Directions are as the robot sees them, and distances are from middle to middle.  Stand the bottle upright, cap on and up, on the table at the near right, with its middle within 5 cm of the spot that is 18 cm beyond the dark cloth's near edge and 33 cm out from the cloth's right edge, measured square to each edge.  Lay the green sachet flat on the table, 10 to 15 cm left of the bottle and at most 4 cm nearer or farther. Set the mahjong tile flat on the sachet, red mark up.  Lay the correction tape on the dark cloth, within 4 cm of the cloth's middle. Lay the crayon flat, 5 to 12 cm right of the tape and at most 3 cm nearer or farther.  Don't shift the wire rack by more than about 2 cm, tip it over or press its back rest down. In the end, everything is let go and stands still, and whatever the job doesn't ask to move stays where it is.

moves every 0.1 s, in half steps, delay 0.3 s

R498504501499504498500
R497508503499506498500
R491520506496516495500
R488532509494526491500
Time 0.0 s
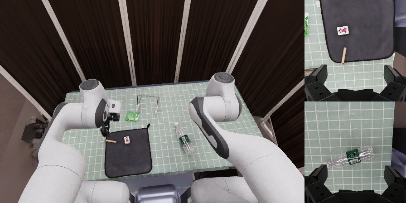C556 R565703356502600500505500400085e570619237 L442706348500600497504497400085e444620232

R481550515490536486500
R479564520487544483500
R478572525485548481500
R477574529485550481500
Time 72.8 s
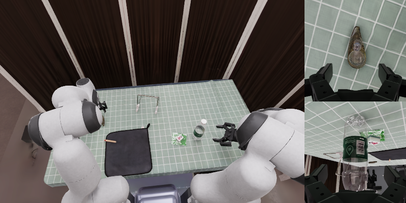C556 R590743358421550536459500409085e584615290 L404762402500600499409500459069e430627315

L492550515
L490544517
L490538517502494501500
L491538519502494501500
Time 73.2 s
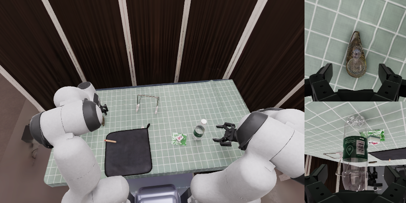C556 R590743358421550536459500409085e584615290 L404768401500600499409500459069e429629317

L491540519
L491542519
L491542521
L491536521
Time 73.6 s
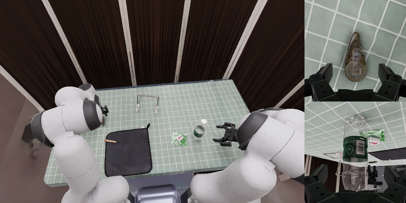C556 R590743358421550536459500409085e584615290 L404771400500600499409500459069e429630318

L491530521
L492524523
L492522523
L492522523
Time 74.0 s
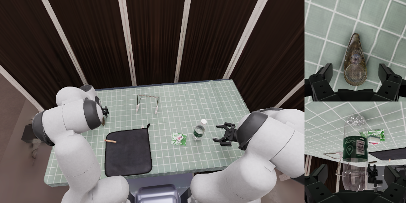C556 R590743358421550536459500409085e584615290 L404773400500600499409500458069e428631320

L492522523
L491520521
L494518516
L494510510
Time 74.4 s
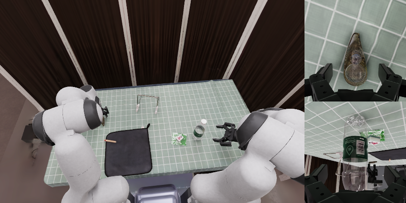C556 R590743358421550536459500409085e584615290 L404774401500600499409500458069e428632320

L497504505
hold
L499492498
L501492496
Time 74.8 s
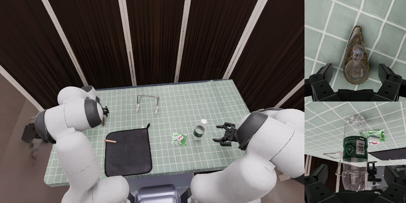C556 R590743358421550536459500409085e584615290 L403777403500600500410500457069e427634323

L501494496
L500494494
L500494494
L500494494
L500494494
L503494495
L503494495
L503494495
L502494493
L502496493
L502498493
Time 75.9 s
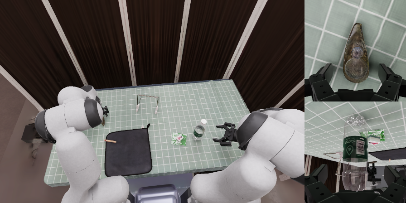C556 R590743358421550536459500409085e584615290 L403776404500600500410500456069e427634323

L503500495
hold
hold
hold
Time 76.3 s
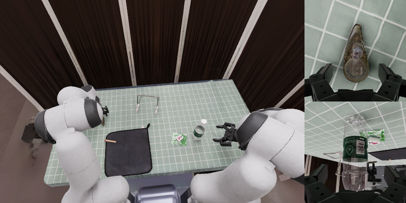C556 R590743358421550536459500409085e584615290 L403776403500600500410500456069e427634322

hold
hold
L500500500500502500460
L501500502500500500460
L501500502500500500460
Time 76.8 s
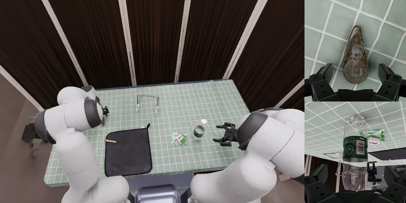C556 R590743358421550536459500409085e584615290 L403776403500600500410500457069e427633322

L501500502499500498460
L501500502499500498461
L500502500499500498465
L500502500499500498465
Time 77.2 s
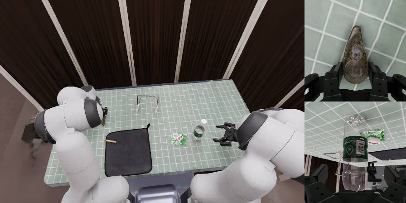C556 R590743358421550536459500409085e584615290 L403776403499600500410499457035e427633322

L498500501500500500465
L498500501
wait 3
L501474502
L501448502
L518414483502496499490
L534386464502490499490
L554406438502484499490
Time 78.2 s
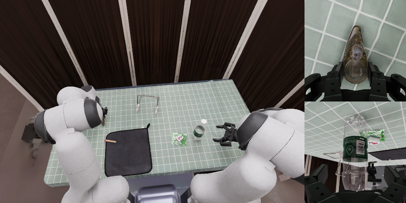C556 R590743358421550536459500409085e584615290 L403774403500600500410500457035e428632320

L569434419500480500490
L576466407500478500490
L561488427500482500490
L558498432502482499490
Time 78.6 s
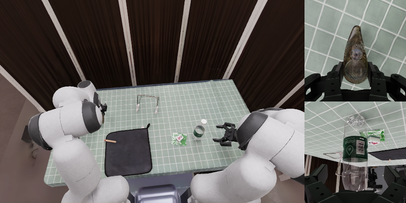C556 R590743358421550536459500409085e584615290 L407761399500600500412500452035e431625312

L559500436504482501490
L565500433504478501490
L554496448504484501490
L558492445506482500490
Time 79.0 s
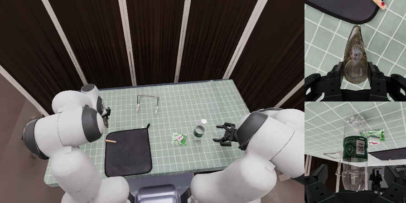C556 R590743358421550536459500409085e584615290 L416760388500600498417499445035e435620303

L559490442506482500490
L566492432506478500490
L556492445506482500490
L557490443506482500490
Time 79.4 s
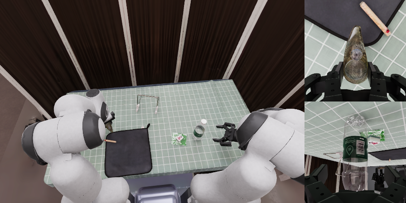C556 R590743358421550536459500409085e584615290 L424760379500600497421499438035e438617298

L560490440506480500490
L567492434506478500490
L554492448506482500490
L558492445508482500490
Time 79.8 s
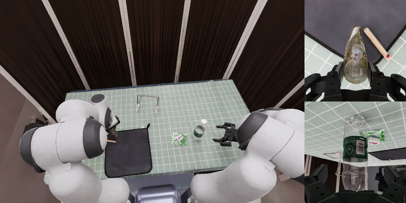C556 R590743358421550536459500409085e584615290 L431760370500600497427498432035e441615292

L559492442508480500490
L567494434508478498490
L556494447508482498490
L551512453508484498490
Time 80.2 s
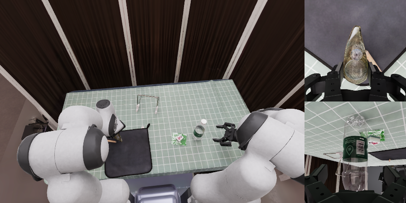C556 R590743358421550536459500409085e584615290 L439760362499600497433497426035e443613285

L545526461508484498490
L544536465507484496490
L541538468505486496490
L534532478503488497490
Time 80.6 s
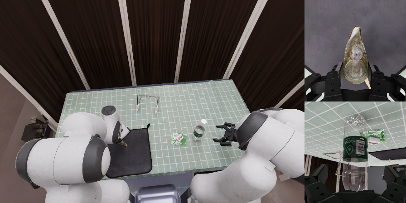C556 R590743358421550536459500409085e584615290 L446762354498600498438497422035e445612280

L526536491503490497490
L519538501503492497490
L516540506503494495490
L514542506
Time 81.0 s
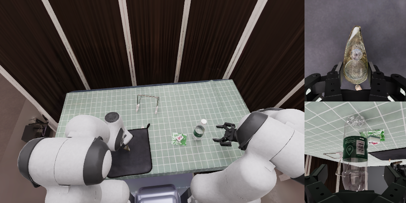C556 R590743358421550536459500409085e584615290 L449765349498600499441498419035e446612281

L512542507
L512540507
L510538508
L509532510
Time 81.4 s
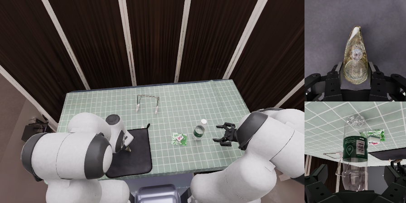C556 R590743358421550536459500409085e584615290 L450769348499600500442499419035e446613285

L507526511
L506520513
L504516515
L504514515
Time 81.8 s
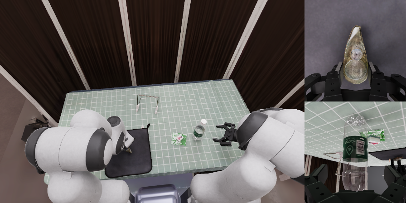C556 R590743358421550536459500409085e584615290 L451772347500600499442499418035e445614289

L504514515
L504514514
L503514510
L504510505
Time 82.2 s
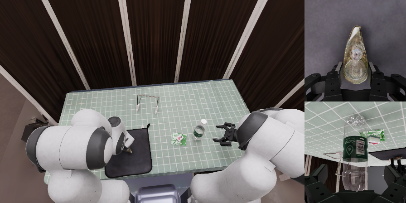C556 R590743358421550536459500409085e584615290 L451772348500600500443500418035e445614291

L503504503
hold
L500494500
L499494498
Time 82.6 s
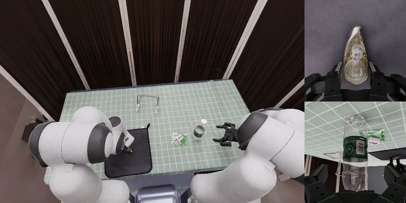C556 R590743358421550536459500409085e584615290 L451774349500600500444500417035e445615294

L499494498
L499494496
L499494496
L499494496
L499494496
L499494496
L499494496
L499494496
L499494496
L499494496
L499496496
L499496496
hold
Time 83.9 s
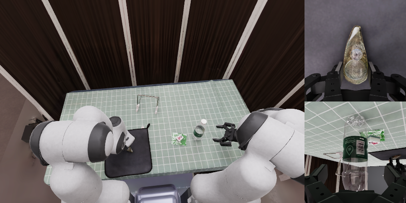C556 R590743358421550536459500409085e584615290 L451774350500600500443501418035e445615294

hold
hold
hold
hold
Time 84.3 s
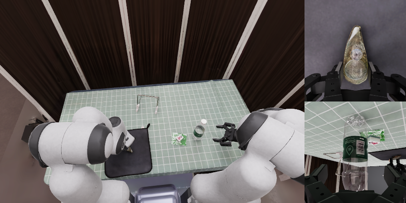C556 R590743358421550536459500409085e584615290 L451774349500600501443501418035e445615293

L500502500498500501524
L500502500498500501524
L500502500498500501524
L501502502498500501518
L501502502500500500506
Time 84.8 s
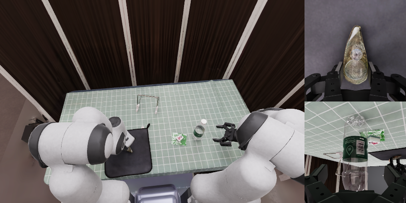C556 R590743358421550536459500409085e584615290 L451774349500600501443501418040e445615293

hold
hold
hold
hold
